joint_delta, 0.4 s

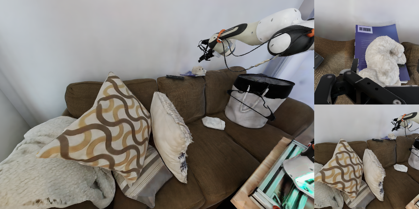R joints -8 50 -14 -66 39 155 132, 876 -279 556, 69 -9 -72, 1 -99 14, 89. Camera 141 673 791, 69 -45 -56, -51 -86 6

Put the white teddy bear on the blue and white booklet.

done
